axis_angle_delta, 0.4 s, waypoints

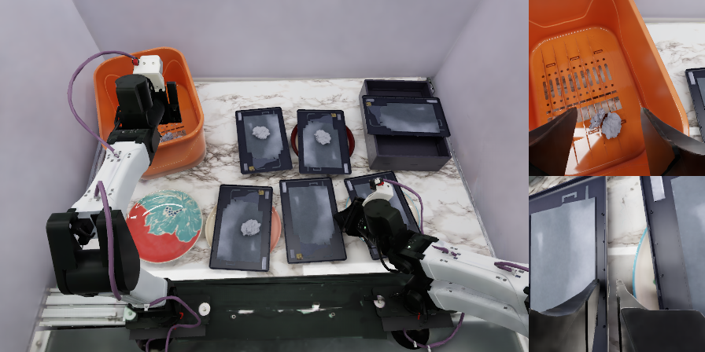R 223 -153 39, 79 27 -55, 1 -91 -42, 18. L 476 313 226, 93 0 -36, 0 -100 -1, 65. Camera -102 76 851, 49 -2 -87, -4 -100 0

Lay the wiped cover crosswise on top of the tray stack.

right position: -0.2 0.0 -0.3; rotation: -0.63 0.26 0.73 1.8; gripper: 1.9
left position: 0.5 0.6 0.1; rotation: -0.45 -0.49 0.75 2.1; gripper: 6.5
